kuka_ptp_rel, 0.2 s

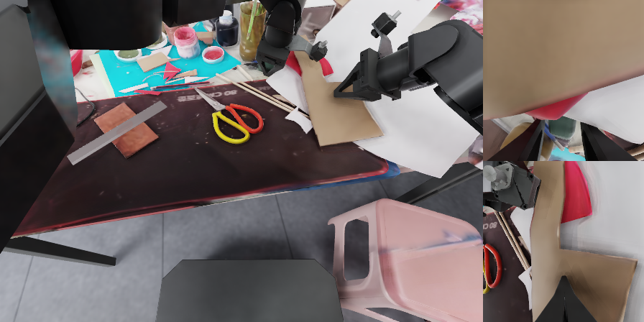R joints -43 46 45 -115 -84 -43 62, 562 -176 54, 40 48 -78, 18 -87 -45, 0. L joints 88 7 -108 38 56 -56 -53, 696 -46 18, 26 7 -96, -91 34 -22, 38. Torso joints 160. Base. Camera 215 29 364, 51 -1 -86, -1 -100 0

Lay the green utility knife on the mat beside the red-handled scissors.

L: PTP_REL {A1 0.00, A2 0.08, A3 0.00, A4 -0.25, A5 -0.08, A6 -0.16, A7 0.13}
L: GRIP(39.0)
